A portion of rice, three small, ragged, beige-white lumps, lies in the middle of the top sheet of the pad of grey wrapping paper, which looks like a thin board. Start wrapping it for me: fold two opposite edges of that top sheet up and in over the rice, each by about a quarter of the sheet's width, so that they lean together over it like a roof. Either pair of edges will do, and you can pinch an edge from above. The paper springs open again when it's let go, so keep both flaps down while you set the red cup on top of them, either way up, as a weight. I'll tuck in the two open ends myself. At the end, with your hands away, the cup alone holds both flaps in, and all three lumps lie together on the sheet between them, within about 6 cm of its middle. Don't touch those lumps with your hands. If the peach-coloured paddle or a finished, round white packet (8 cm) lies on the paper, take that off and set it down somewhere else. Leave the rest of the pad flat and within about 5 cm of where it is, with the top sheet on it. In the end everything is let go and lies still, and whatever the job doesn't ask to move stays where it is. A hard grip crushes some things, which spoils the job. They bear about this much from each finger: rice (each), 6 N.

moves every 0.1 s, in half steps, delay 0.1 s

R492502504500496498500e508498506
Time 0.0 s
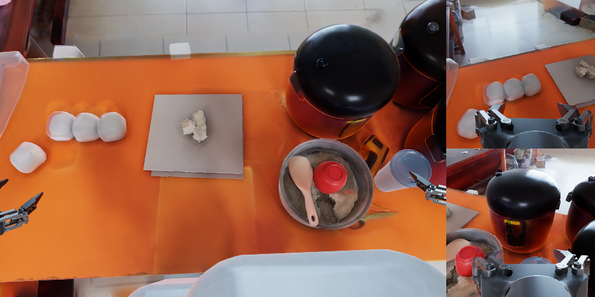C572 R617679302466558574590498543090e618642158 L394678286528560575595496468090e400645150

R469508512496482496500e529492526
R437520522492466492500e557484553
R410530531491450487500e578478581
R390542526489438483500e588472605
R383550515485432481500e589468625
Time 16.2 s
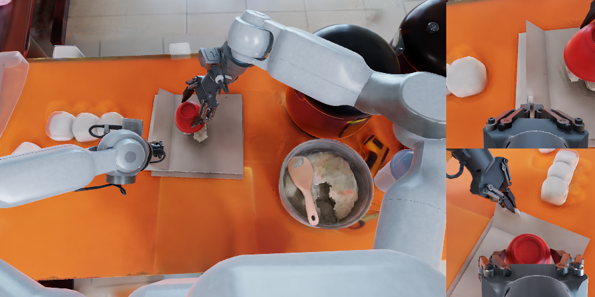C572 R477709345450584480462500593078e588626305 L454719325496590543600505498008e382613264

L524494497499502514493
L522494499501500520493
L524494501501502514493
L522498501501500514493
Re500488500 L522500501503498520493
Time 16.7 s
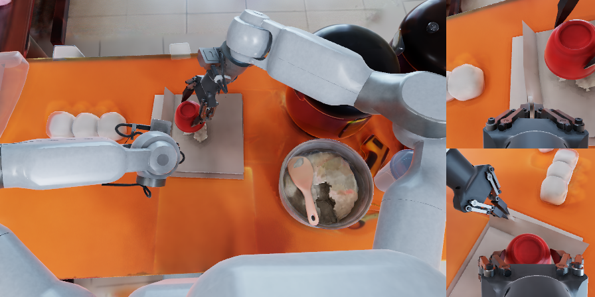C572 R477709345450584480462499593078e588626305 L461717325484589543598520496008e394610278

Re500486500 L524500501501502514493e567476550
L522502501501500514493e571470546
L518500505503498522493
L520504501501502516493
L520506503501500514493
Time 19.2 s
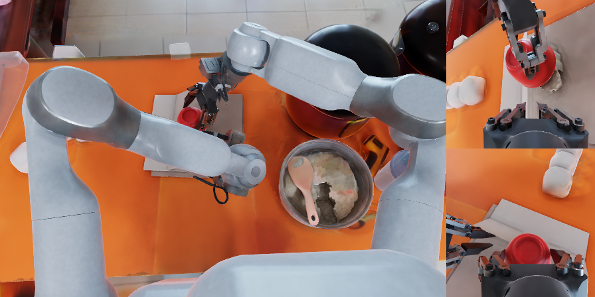C572 R477718345450584480462499592078e587628305 L479720324452575545583555498020e442609302

L512496495500500496500
L510498493498500494500
L510496493498500494500
L508496494500500494500
L508498494500500494500
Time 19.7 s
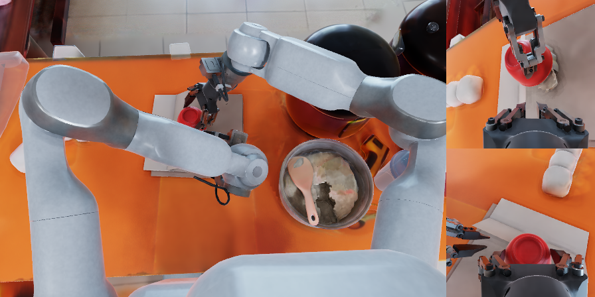C572 R477718345450584480462499592078e587628305 L482719323454577545585552497020e442608302

L508498494500500494500
L510498497
L510498495500500494500
L508498494500500494500e486506499
L508498496500500494500
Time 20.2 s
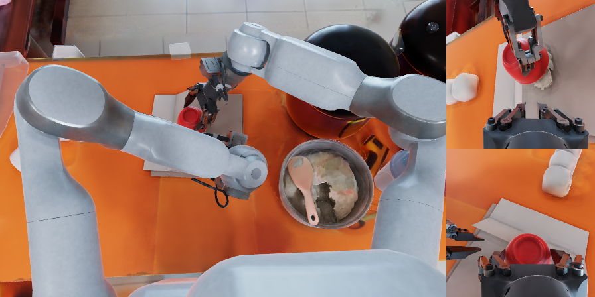C572 R477718345450584480462499592078e587628305 L484718321458579545588548498020e440608301

L508500494
L508498494500500494500
L510498495500500494500
L506498496
hold
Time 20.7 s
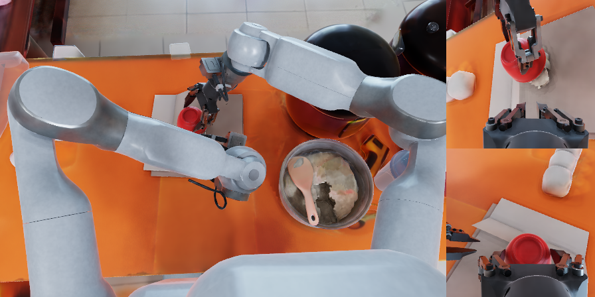C572 R477718345450584480462499592078e587629305 L485717320461581544589545498020e437608301

hold
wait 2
L520512503500500492500e496508502
L564536506500500472500e490526503
L610556508501500450500e482548505
L629552515503500442500e480558503
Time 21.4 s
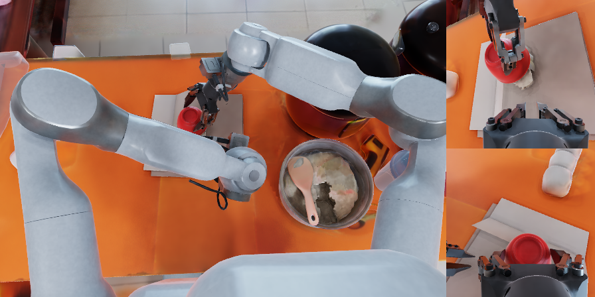C572 R477718345450584480462499592078e587629305 L495722321474585545595531497020e437611301

L619538515503500448500e482556503
L581520513502498464500e488540501
L530508506501498486500e496518500
L504502504
hold
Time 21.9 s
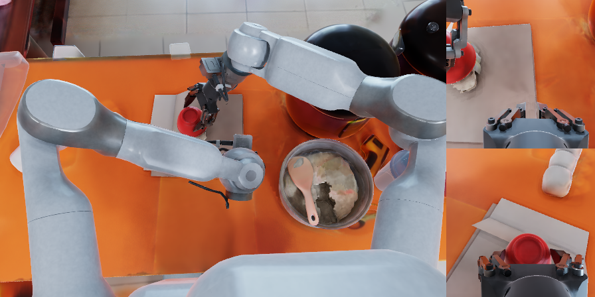C572 R477718345450584480462499592078e587629305 L515728323502588547600499497020e433621302

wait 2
L502508502500498500506
L504516502500500500506
L504522500500500500516e494542500
L498524500500500502513e490546497
L500524496498500500509
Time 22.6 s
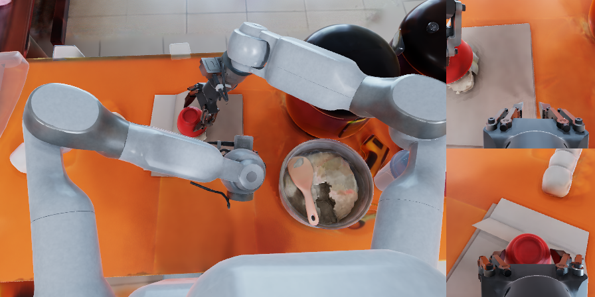C572 R477718345450584480462499592078e587629305 L516730324502588548600499497029e433624302

L502512498
L500508500
L498510500
L498508500500500502463
L496506500500500502462
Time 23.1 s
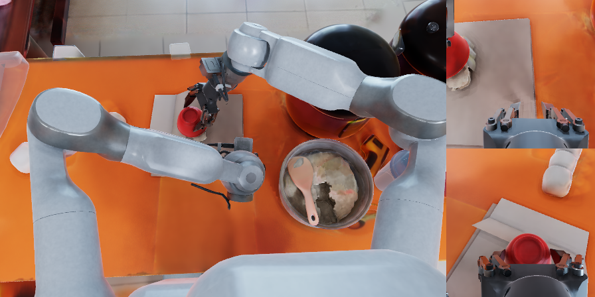C572 R477718345450584480462499592078e587629305 L516733323502588547600499497032e433628302

L498502500500500500474
L498502500500500500493
L498502498500500500493
L498502498500500500493
L498490498
L496478498
L498474500
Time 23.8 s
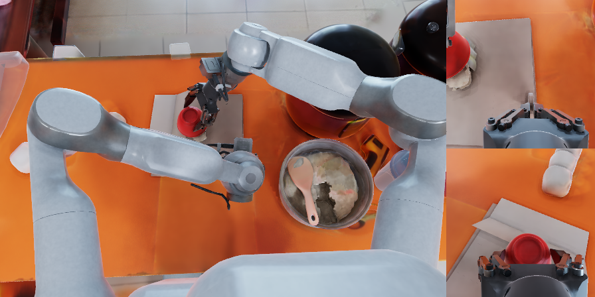C572 R477718345450584480462499592078e587629305 L515733324502588548600499498008e432628302

L498474500
L494472500
L496478500e484500495
L500488498e492506498
L504498496
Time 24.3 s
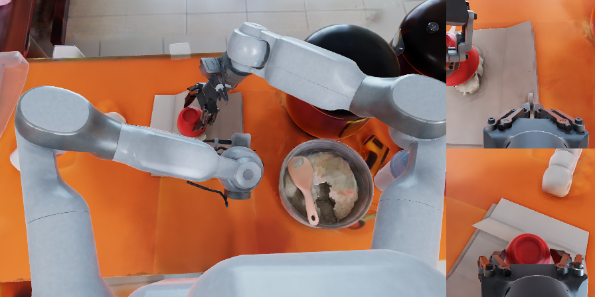C572 R477718345450584480462499592078e587629305 L514727324502588548600499498008e430625301

hold
hold
hold
R498498500500500492500 L496488500
R496498500501500484500 L490478499
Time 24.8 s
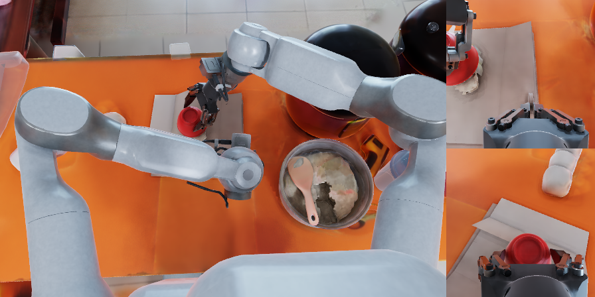C572 R478719345451585480462500593078e586628306 L514727324502588548600499498008e429626301

R490492499501500488500 L490480501
R490490499501498488500 L488482499
R494494500501500484500 L484480499
R490494501503500488500 L488484501
R490492499501498488500 L486486501
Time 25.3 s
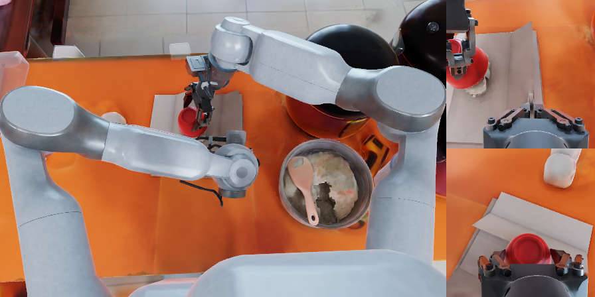C572 R477718345462590481463505593078e579624308 L511722324502588548600499498008e425623299

R494494502499498484500 L480484501498500496493
R490494503501498488500 L484486499
R490494501503498488500 L484488499501500488493
R494496500501500484500e452466501 L480488499499500480493
R492492500501500488500e456466501 L478490501499498484493
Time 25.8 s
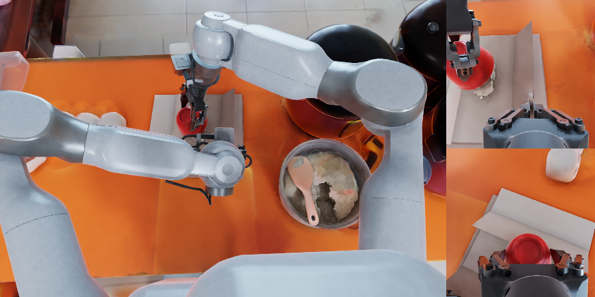C572 R476718345473594480464510593078e570620309 L507719324508588547600492498008e416621296

R494492502502498494500 L478492499499500484493
R498496502 L478494499499502478493
L474496499499500484493
L476500497499500484493
L476500497499500480493
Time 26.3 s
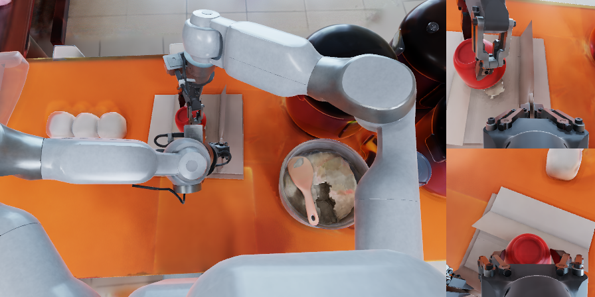C572 R476717345477595480464510593078e565617309 L501717325521586547597477498008e401622286

L472504496497498486493
Re494486500 L478504497497502484493
Re494486498 L476506499499504478493
L472510498499500484493
L476510497497500486493
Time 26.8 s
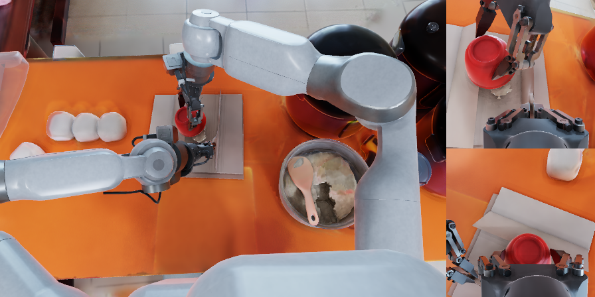C572 R475717345477595480463510593078e565615309 L495717325538580546591459497008e386625272

L476510499497502480493
L472514502499500484493
L472516502499500486493
L476516501497502480493
L474518503497500484493
